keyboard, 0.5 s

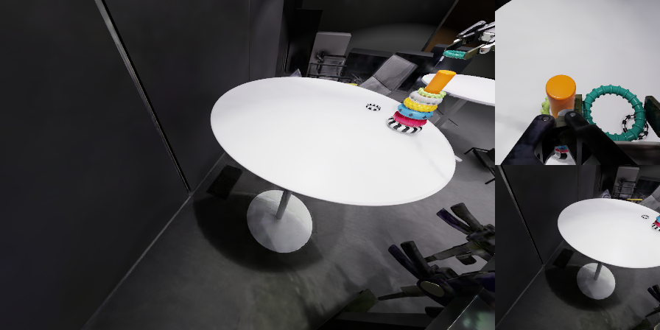R 648 97 577, -82 58 -1, -2 -1 100, 64. Camera 328, 1 73 69, 100 -1 0

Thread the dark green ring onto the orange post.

> a35 f20 s45 q5 x19
